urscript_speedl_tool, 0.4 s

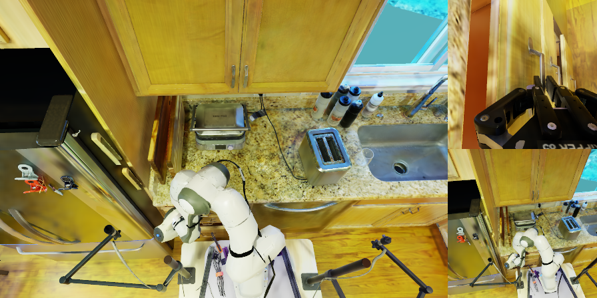R -135 1528 445, 48 75 46, 2 51 -86, 10. Camera 1414, 0 86 51, 100 0 0

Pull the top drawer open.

speedl(in_tool([0.026, 0.088, -0.046, 0.00, 0.00, 0.00]), a=5)
rq_move(254)
